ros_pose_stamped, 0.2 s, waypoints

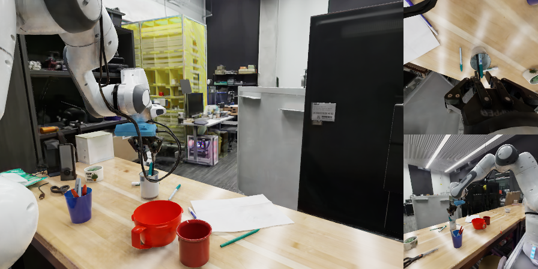R 623 279 156, 25 6 -97, -37 93 -3, 25. Camera -38 -386 442, 82 53 -21, 54 -84 -1
pose: {position: {x: 0.6232, y: 0.2787, z: 0.1564}, orientation: {x: -0.188, y: 0.974, z: 0.009, w: 0.127}}
gripper: {position: 0.0252}

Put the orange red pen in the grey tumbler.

pose: {position: {x: 0.5493, y: 0.2787, z: 0.1799}, orientation: {x: -0.208, y: 0.966, z: 0.076, w: 0.137}}
gripper: {position: 0.0298}
